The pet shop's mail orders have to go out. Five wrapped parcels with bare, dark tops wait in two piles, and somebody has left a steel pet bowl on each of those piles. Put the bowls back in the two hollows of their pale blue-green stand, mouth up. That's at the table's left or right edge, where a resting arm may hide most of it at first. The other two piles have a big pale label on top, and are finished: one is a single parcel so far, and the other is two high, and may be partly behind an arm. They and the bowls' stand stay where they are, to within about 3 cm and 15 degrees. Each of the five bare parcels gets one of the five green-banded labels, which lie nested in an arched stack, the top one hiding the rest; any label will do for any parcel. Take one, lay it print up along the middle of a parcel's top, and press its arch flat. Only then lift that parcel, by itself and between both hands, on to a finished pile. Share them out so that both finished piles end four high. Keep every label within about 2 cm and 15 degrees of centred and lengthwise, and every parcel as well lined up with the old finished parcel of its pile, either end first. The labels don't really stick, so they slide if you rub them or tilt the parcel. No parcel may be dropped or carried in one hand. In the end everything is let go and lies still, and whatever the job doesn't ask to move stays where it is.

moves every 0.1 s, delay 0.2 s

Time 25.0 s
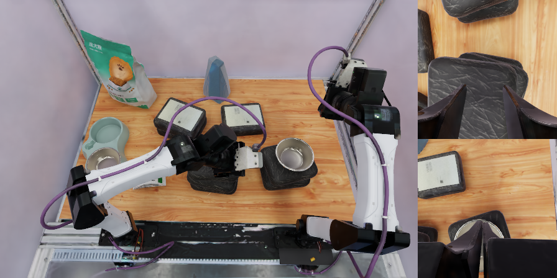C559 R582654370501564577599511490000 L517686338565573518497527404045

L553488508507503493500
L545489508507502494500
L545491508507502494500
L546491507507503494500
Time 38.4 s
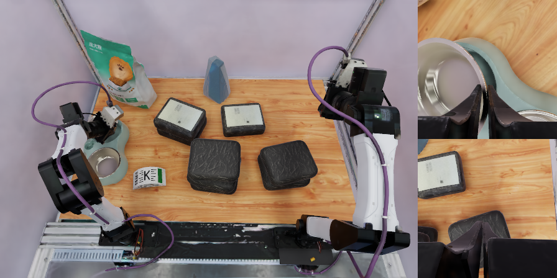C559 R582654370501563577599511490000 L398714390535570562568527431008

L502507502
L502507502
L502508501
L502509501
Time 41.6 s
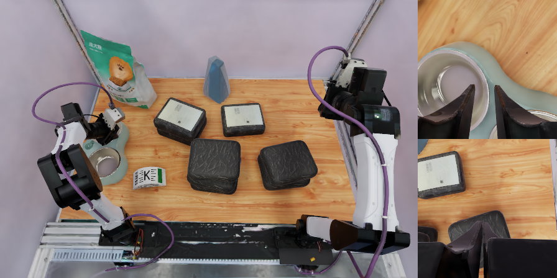C559 R582654370501563577599511490000 L401716388543572554560521423025

L536495461494514496500
L539499457492515496500
L541499455492515496500
L541498455492515496500
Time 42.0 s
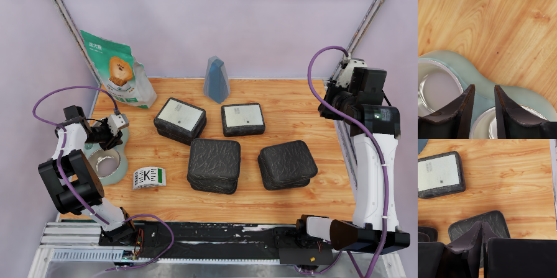C559 R582654370501563577599511490000 L408715380551573545550517415025

L541498454492515496500
L540498453492515496500
L539499454492514496500
L536499456492513496500
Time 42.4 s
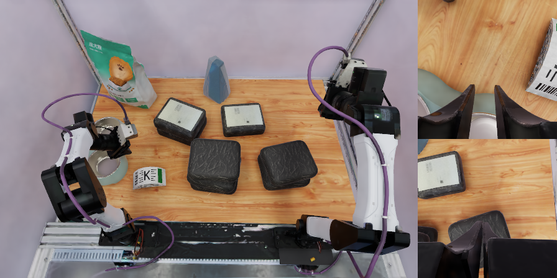C559 R582654370501563577599511490000 L419715369559574533538511408025

L528498464493510497500
L523498469494509497540
L520499472494508497540
L519500473494508497540
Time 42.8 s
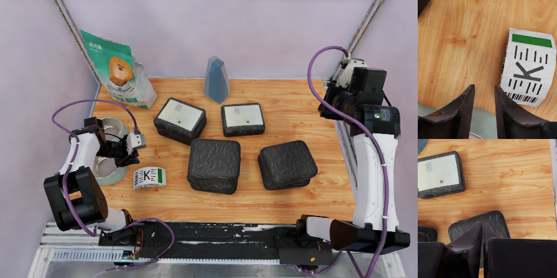C559 R582654370501563577599511490000 L428716360564574522526507404031

L518499474494507497522
L516498477494506497517
L514497478495505497507
L512497481495504498500
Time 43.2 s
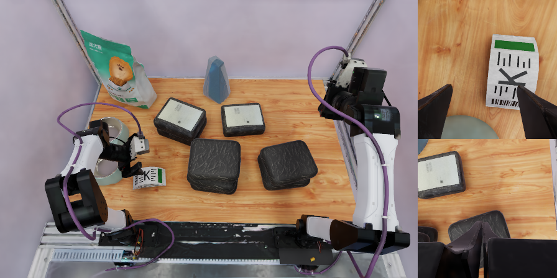C559 R582654370501563577599511490000 L432717355566574516520504402082

L511498481495504498500
L511498482495504498500
L511499481495504498500
L510499482495504498500
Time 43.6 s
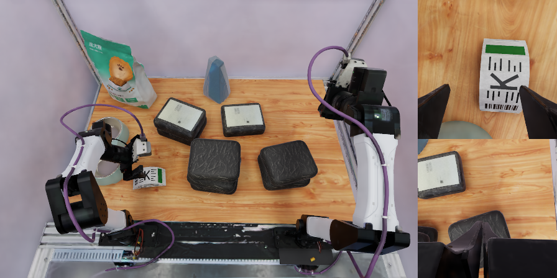C559 R582654370501563577599511490000 L434717353567573513516503401085

L509498484495503498500
L507496486496502498500
L506496487496501498500
L506496487496501498500
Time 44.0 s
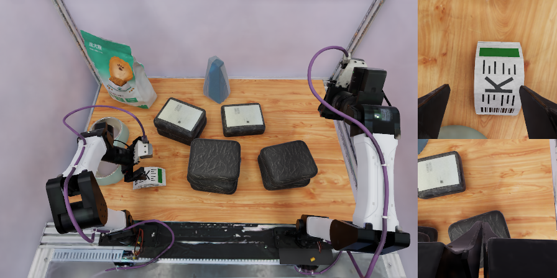C559 R582654370501563577599511490000 L436718351568573510513502401085

L506496487496501498500
L505497489496501499500
L503498492497500499500
L502499496
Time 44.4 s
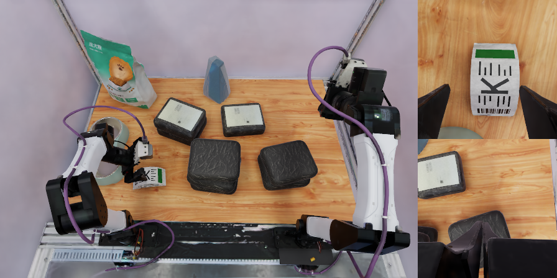C559 R582654370501563577599511490000 L437718350568573509513500401085

hold
hold
hold
hold
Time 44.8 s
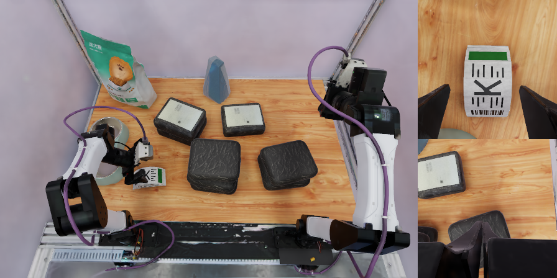C559 R582654370501563577599511490000 L437717348569572507512498401085

L499504500
L500508500
L500513500
L499514502502500501500
L499513504
L499512506
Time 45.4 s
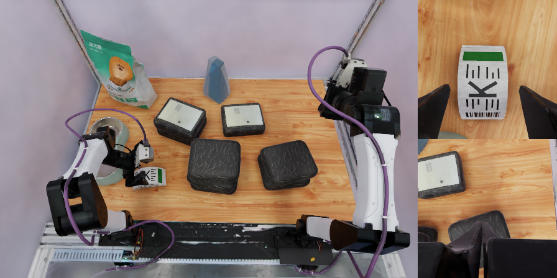C559 R582654370501563577599511490000 L438719346569572505512496401085

L498509506
L498510506
L498510505501501501500
L498511505
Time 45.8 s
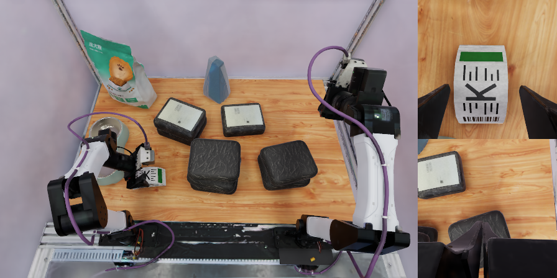C559 R582654370501563577599511490000 L438722346569572506512497401085

L498509505
L498508504
L498505504
L498505504
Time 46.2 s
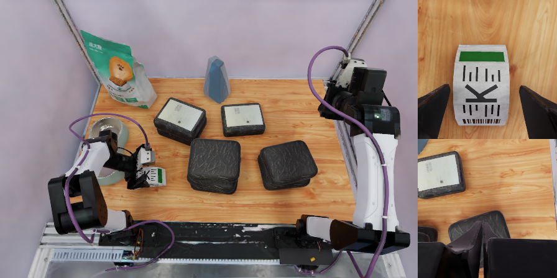C559 R582654370501563577599511490000 L438724346569572506512497401085

L498505504
L498505504
L499504503
L499502502
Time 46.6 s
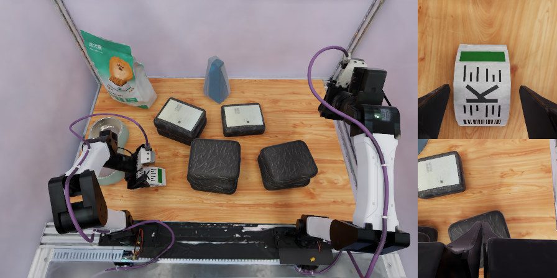C559 R582654370501563577599511490000 L438724346569572506512497401085

hold
hold
hold
hold
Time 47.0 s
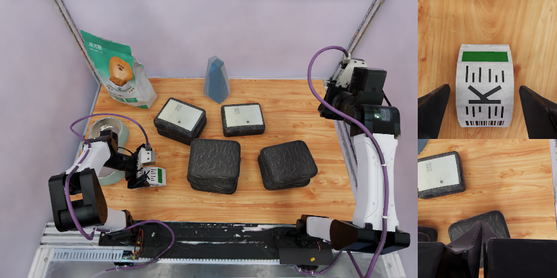C559 R582654370501563577599511490000 L438725347569572506511498401085

R497503499499499501500 L499501500500500500466
R494506498497498502500 L499501500500500500466
R484513494494495505500 L499496500500500500476
R475521489491492508500 L499491500500499500483
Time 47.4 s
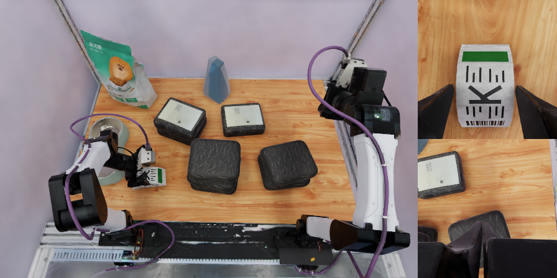C559 R582654370501563577599511490000 L438725347569572506511498401072

R466530484489490511500 L500483500500500500483
R462538480487490512500 L501475500500500500483
R463535478488491511500 L501471501
R462529477490492511500 L505468500501501500490
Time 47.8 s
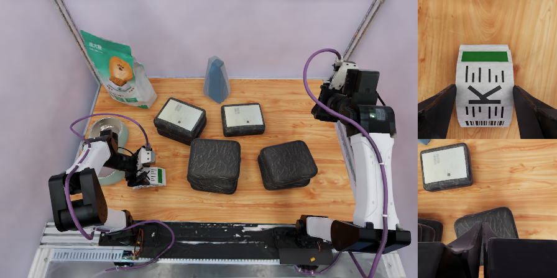C559 R576659370493567574599515496000 L438724347569572505511497401069

R462526477491493511500 L510468498
R461528477491493511500 L514467497499502500490
R471521484494495509500 L511473497
R471520486495496509500 L513470498
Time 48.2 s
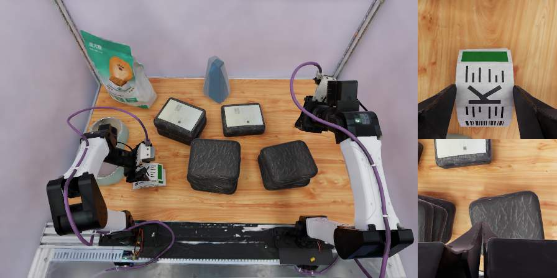C559 R565669364481574565597523502000 L439717348569572505508499400069

R470520486495496509500 L516466498498499500490
R464524483494494510500 L521459499
R471519486495495509500 L517465499499499500490
R471519487495496509500 L516464497498498500490
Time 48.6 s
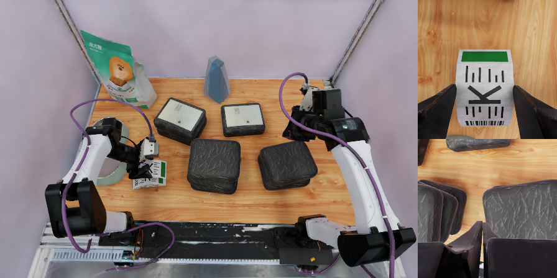C559 R556677360473577559596529506000 L444710348569572502505499400069

R469520487495496509500 L517463496497498500490
R464524483493494510500 L521455498
R471518486494495509500 L516463498499498500490
R474516488494496509500 L516464497498498500490
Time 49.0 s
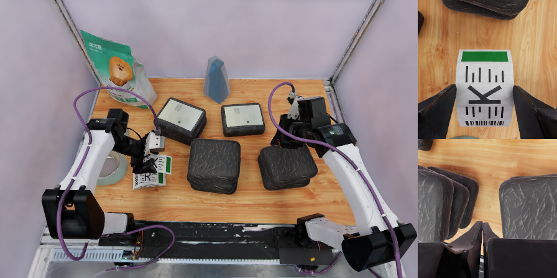C559 R547684356466578552593535510000 L451700349569572501502499400069

R474516489495496509500 L518465496497498501490
R470521486493495510500 L523458497
R476517487494496508500 L517468499
R482511490495497507500 L520477500496497502490
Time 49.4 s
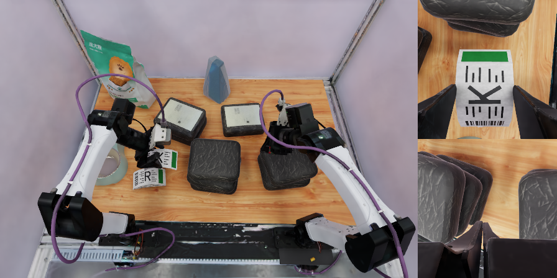C559 R539690353458578546590541512000 L457689348570572499499500400069

R486507493496497506500 L524482500496497502490
R487508493496497506500 L533479502497499502490
R490508492495497504500 L538482504
R492507493496498503500 L540486509501497501490
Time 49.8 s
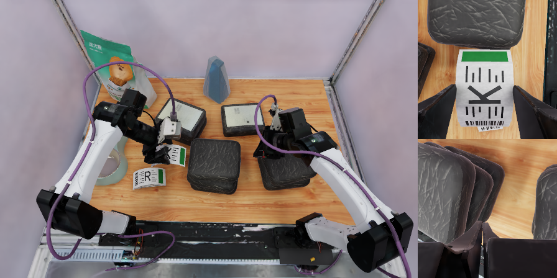C559 R534693351453577543588546514000 L466682347569572496496497400069

R495506494496499502500 L543491511502496501490
R496506495496499502500 L532492513502495500490
R497507495496499502500 L533492515504495499490
R497507495496499502500 L535491516504495499490
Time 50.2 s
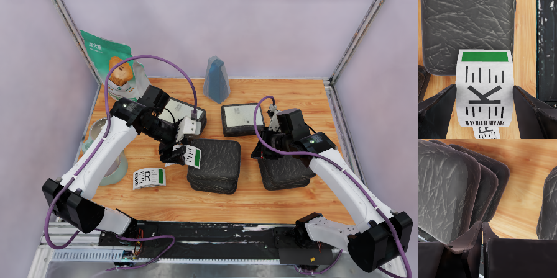C559 R533694351451576542587547515000 L479680345568573490492494401069

R498506495496499501500 L540491516505496499490
R499504497 L537491515505497498490
R499501498 L530492515505496498490
L524491515505495497490
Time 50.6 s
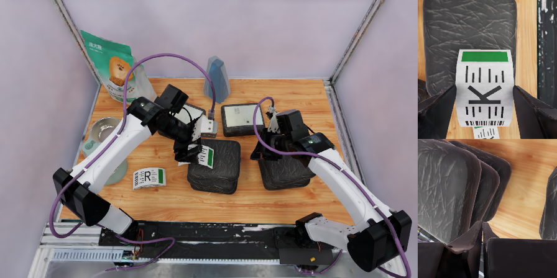C559 R532695350450577540586549514000 L489681346567574489491493401069

L523490514505496497490
L521491513505497497490
L518491513505497497490
L516491513505497497490
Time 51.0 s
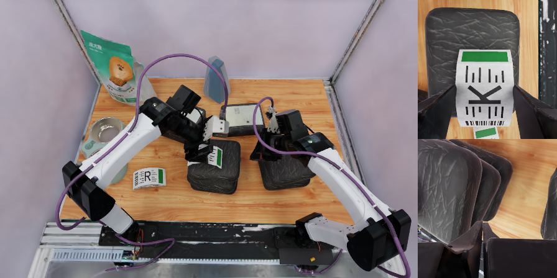C559 R532695350449577539586549514000 L496682346566574489491493401069

L514490512505497497490
L513491512506497497490
L513492512506497497490
L512493512505497497490
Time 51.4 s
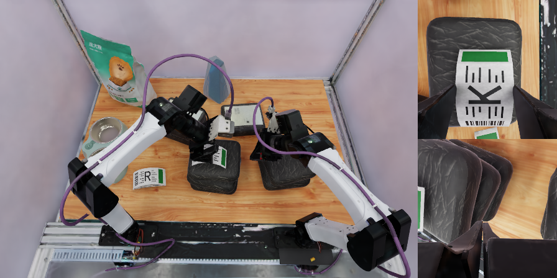C559 R532695350449577539586549514000 L499682347566574488490493401069

L510493512505497497490
L508493512504497498490
L506491511505497497490
L506490510505497497490
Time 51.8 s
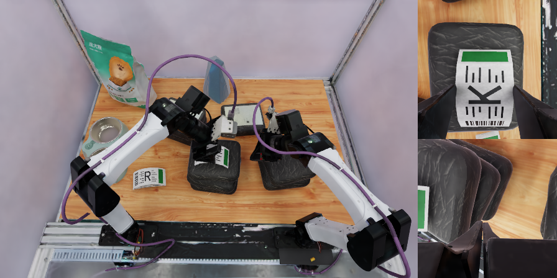C559 R532695349450577539586549514000 L501683347566574488490493401069

L505490510505497497490
L505490509505497497490
L504490508504498497490
L504491506503499498490
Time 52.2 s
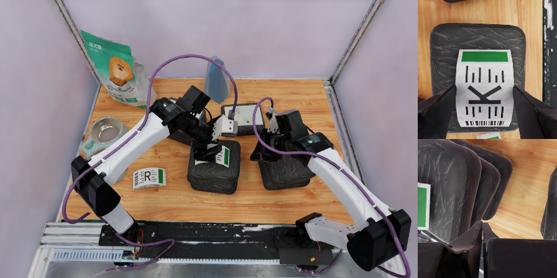C559 R532695349450577538586549514000 L501683348567574490491494401069

L502493504
L501496502
hold
L499503499
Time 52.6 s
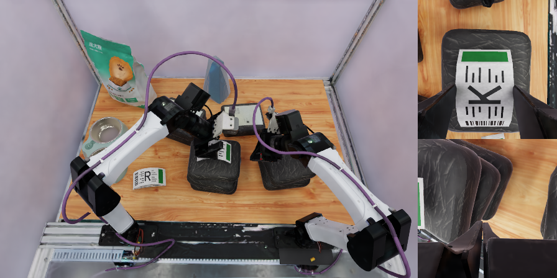C559 R532695349450577538586549514000 L503680350568573493492498400069

L499503499
L499503499
L499502499
L499502499
L499502499
L499502499
L499502499
L499501499
L499501499
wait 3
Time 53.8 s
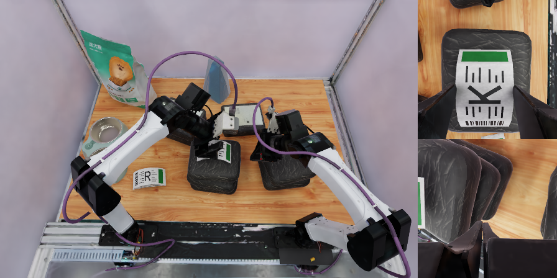C559 R532695349450577538586549514000 L502681350568573493492497400069

hold
L501503500
L503507500
L504515500500501500490
L505523500
L505526501
L505523502
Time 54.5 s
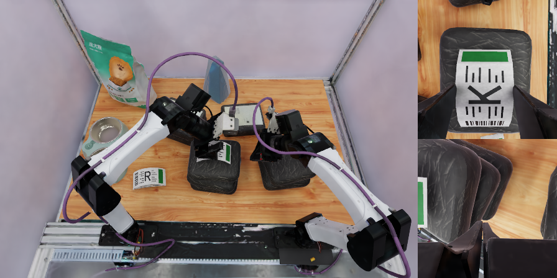C559 R532695349450577538586549514000 L502683350567573492492496400069

L505515502503501498490
L504510501502501498490
L503503500502501498490
L502498500502501498490
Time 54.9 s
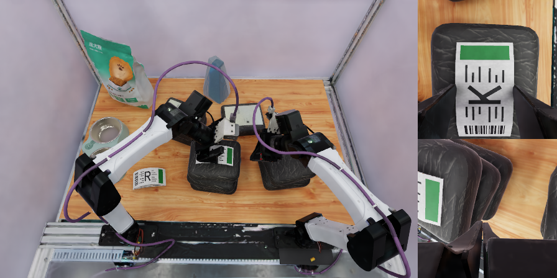C559 R532695349450577538586549514000 L503690350567574491492495400069

L502488499502501498514
L502479499502501498514
L502470499502501498512
L501466499
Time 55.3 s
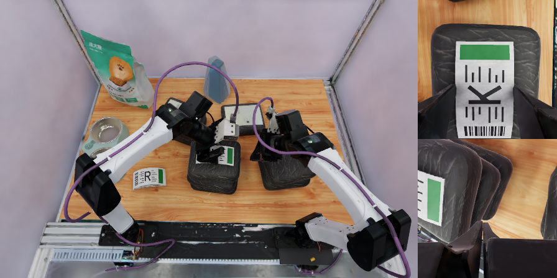C559 R532695349450577538586549514000 L503689350567574491492496400075

L499478497
L497491495
L496500495498501502500
L497501496
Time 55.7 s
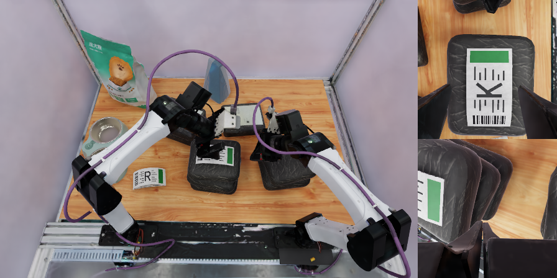C559 R532695349450577539586549514000 L504679351569572494492499400081

L499500498500501500460
L499498499500501500460
L499502500501501500461
L499505499501501499488
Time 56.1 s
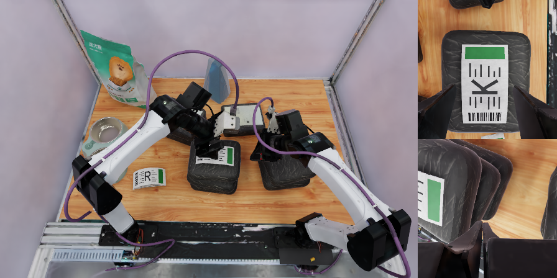C559 R532695349450577539586549514000 L503680350568573492492497400056

L499516500501501499492
L499528500
L496536499500501501500
L494535499501500502500
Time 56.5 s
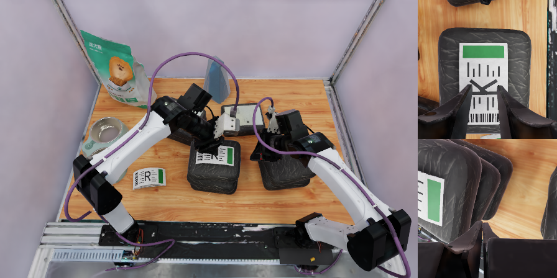C559 R532695349450577539586549514000 L502684349566574491491495400031

L496519500503500500500
L494516499502500501500
L492520498500500504500
L494515499500500503500
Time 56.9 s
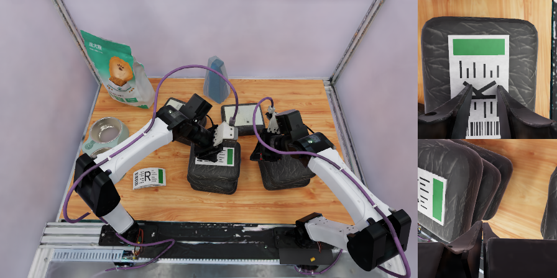C559 R532695349450577539586549514000 L502692349565575490491494401031

L497509500500500502500
L500495502501500499500
L504482503502500497500
L503474503501497497500
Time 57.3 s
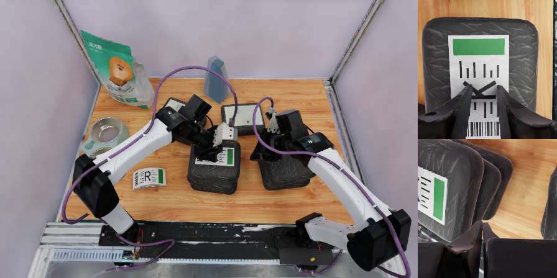C559 R532695349450577539586549514000 L502693349566575490490496401031

L502469503499494497500
L496479502494487498500
L491489500490481499500
L488496499488476499500
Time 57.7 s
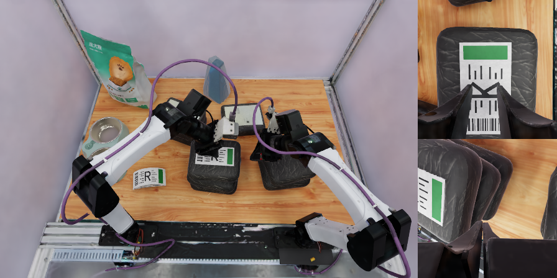C559 R532695349450577539586549514000 L503686350569572493492498400031

L484497502488473499500
L483494505490471497470
L484491509491470496470
L483492509491469496483
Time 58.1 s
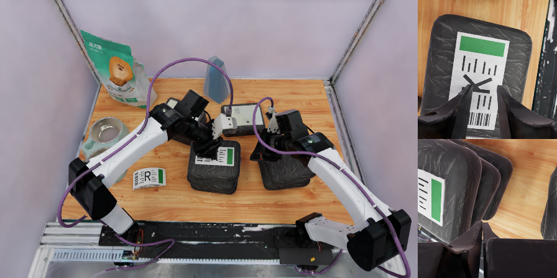C559 R532695349450577539586549514000 L500686349568573496511485402024

L483492510491469496500
L482494511491469496500
L481494511491470496500
L480495511491470497500
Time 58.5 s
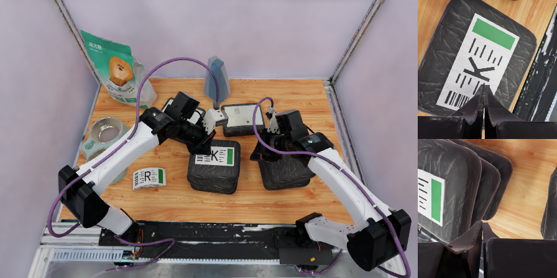C559 R532695349450577539586549514000 L495686349568573506535474410000

L479495511491470497500
L478496510491470497500
L477496510491469497500
L477497510491469497500
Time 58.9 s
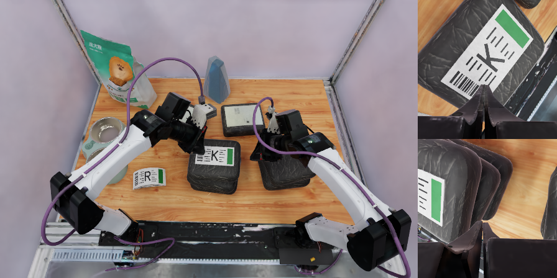C559 R532695349450577539586549514000 L489686350565574515557465426000

L477497510491470497500
L477500508491470497500
L476502508490470497500
L476505506490470498500
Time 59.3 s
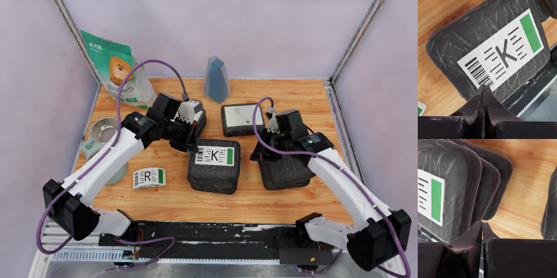C559 R532695349450577539586549514000 L483686352561575524573457447000

L476505507490470498500
L477506505489470499500
L477506505489469499500
R500502500501499500500 L480510504490471499500
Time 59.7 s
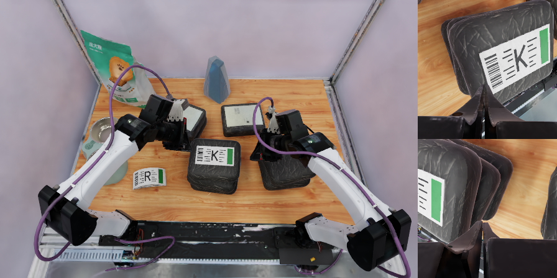C559 R532695349450577539586549514000 L478687353555578531583452472000

R499504500502498501500 L481514503491474499500
R497509500504494502500 L485521502494480499500
R495514499506491502500 L489523504497486499500
R494519497506489502500 L493521505501490499500
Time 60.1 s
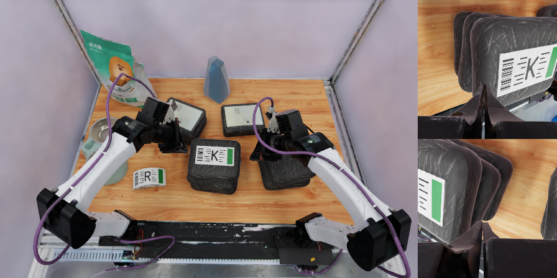C559 R532695350449577539586549514000 L474691353548581533587450498000

R495517496505490502500 L496513509504493499500
R493513497506490502500 L499507511506494498500
R492511497506491503500 L501504511506495498500
R491511497505492503500 L502505509506496498500
